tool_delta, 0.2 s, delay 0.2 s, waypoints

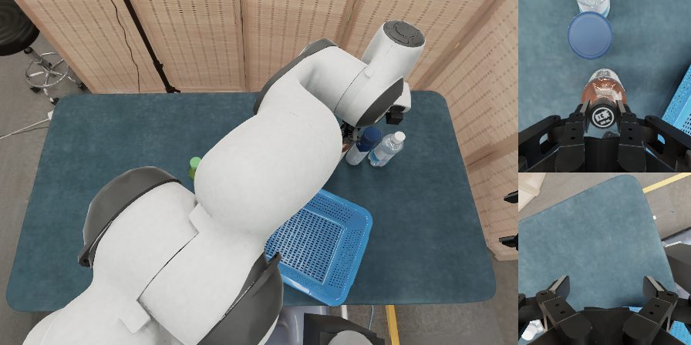R 503 552 110, 0 100 0, -40 0 -92, 85. L 235 662 367, 0 100 0, -10 0 -100, 28. Camera 850, 1 93 36, 100 -1 0

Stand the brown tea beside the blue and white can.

R500500500500500500501 L498498499501500499472
